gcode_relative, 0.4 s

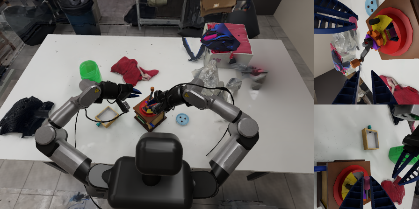R 397 37 237, 10 73 -67, 53 53 66, 10. L 467 106 250, 36 -72 -59, -11 59 -80, 20. Camera -130 -32 1051, 55 3 -83, 5 -100 0

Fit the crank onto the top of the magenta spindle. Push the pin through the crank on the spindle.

T1 G91 G1 X-2.3 Y5.8 Z-4.5 A-2.6 B-7.5 C5.5 S0.0
T2 G91 G1 X1.2 Y6.2 Z-6.4 A-5.3 B3.5 C0.2 S20.0
